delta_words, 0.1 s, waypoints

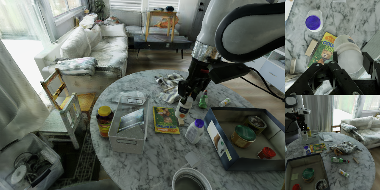R 195 335 402, -5 100 -1, -88 -5 -48, 46. Camera 595, 3 63 78, 100 -5 0

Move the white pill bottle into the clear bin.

R left 80 near 8 ccw 6 tipright 3 close 40
